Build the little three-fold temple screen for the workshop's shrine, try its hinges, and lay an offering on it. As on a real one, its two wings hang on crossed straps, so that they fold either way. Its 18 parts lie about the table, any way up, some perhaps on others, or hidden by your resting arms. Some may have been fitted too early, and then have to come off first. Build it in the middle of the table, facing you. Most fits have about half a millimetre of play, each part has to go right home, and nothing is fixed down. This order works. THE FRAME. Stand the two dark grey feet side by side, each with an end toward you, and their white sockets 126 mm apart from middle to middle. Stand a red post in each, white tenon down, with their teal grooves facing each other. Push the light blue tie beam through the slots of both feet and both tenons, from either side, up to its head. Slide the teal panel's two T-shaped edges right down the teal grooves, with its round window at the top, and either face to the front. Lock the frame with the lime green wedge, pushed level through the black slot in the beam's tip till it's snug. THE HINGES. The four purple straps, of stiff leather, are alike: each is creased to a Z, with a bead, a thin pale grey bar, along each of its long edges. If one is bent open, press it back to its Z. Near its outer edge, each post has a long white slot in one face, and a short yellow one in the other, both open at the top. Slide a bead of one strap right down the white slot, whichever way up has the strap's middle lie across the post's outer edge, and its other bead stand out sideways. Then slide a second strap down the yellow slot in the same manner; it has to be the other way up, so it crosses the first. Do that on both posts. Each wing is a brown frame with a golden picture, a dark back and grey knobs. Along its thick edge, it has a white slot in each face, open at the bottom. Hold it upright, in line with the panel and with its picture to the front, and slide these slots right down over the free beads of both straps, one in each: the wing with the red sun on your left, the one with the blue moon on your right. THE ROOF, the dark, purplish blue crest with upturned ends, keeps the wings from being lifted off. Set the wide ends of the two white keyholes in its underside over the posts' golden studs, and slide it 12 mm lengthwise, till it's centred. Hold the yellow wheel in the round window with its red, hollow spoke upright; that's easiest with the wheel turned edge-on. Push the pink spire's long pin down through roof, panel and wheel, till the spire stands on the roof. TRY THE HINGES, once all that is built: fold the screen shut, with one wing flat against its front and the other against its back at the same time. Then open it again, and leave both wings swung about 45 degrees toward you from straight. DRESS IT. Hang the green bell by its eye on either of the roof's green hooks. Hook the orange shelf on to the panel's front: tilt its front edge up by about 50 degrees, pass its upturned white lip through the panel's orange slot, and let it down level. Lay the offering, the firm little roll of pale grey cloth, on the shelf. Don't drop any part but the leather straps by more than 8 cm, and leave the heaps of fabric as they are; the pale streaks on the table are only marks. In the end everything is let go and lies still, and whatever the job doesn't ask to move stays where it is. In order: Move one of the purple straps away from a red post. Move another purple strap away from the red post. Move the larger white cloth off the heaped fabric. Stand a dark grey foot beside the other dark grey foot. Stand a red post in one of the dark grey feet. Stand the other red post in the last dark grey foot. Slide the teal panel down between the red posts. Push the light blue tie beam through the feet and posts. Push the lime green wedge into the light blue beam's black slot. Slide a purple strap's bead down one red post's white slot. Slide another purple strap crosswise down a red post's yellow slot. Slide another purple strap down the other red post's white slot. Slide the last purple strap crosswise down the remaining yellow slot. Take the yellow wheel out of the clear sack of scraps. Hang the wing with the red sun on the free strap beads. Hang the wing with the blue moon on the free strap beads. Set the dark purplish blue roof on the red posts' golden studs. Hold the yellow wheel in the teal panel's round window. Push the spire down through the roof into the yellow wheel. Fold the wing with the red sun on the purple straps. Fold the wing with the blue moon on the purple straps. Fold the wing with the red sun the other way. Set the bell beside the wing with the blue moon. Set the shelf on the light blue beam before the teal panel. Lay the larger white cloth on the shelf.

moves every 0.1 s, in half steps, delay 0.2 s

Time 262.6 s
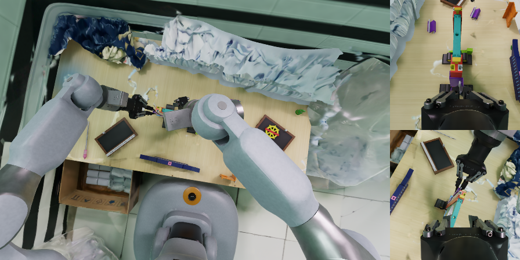C586 R480673280463591518485475596036e566591198 L458704283551586491481501402008e398595213

L500500500500500500514
L500500500500500500509
L499498502500500500506
L497496501
L486476503
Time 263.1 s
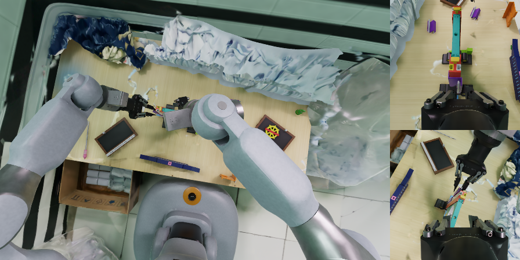C586 R480673280463591518485475596036e566591198 L458704283551586491481501402017e398595213

L474456505
L469444511
L470446509
L482468508
L493488506
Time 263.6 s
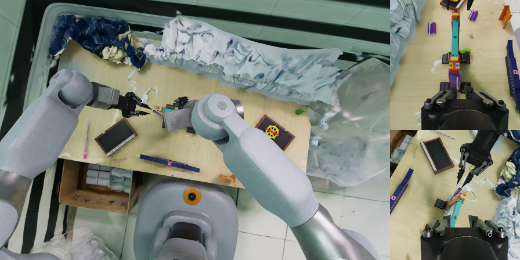C586 R480673280463591518485475596036e566591197 L453695283551586491481501402017e396593211

hold
hold
R542512493488508504500e516500492
R629532475463524511500e547496476
R697536468450538516500e570494460
R672522481462536513500e560496464
